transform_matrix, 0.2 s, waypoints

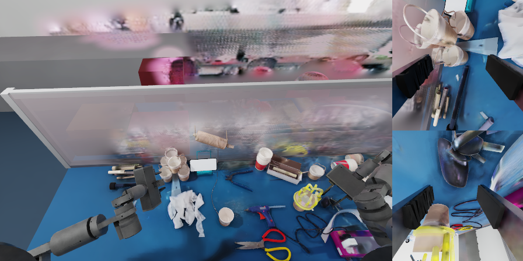R 478 -661 54, -22 41 -88, -88 -47 0, 55. L 512 173 171, 65 -23 -73, -76 -27 -59, 68. Base. Camera 59 0 960, 71 1 -71, 0 -100 -1
right matrix: 0.414 -0.883 -0.220 0.478 -0.782 -0.469 0.411 -0.661 -0.466 0.001 -0.885 0.054; gripper: 0.055
left matrix: 0.061 -0.760 0.647 0.512 -0.936 -0.269 -0.228 0.173 0.348 -0.591 -0.728 0.171; gripper: 0.068
base: 0.000 0.000 0.000

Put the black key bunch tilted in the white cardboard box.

right matrix: 0.415 -0.883 -0.220 0.478 -0.780 -0.470 0.413 -0.661 -0.468 0.001 -0.884 0.041
left gripper: 0.067
